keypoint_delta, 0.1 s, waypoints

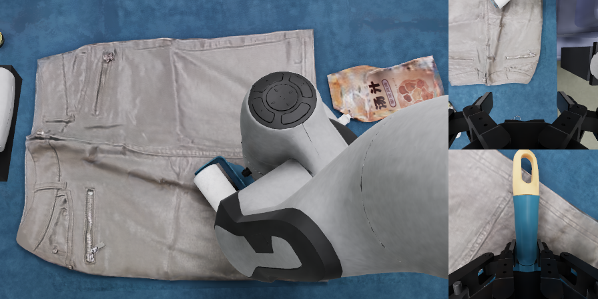R 77 836 244, 6 100 1, 59 -2 -81, 25. L -247 553 172, 1 100 0, -1 0 -100, 85. Camera 869, 0 94 34, 100 0 0

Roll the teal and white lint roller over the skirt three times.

R498506498512499483482501523
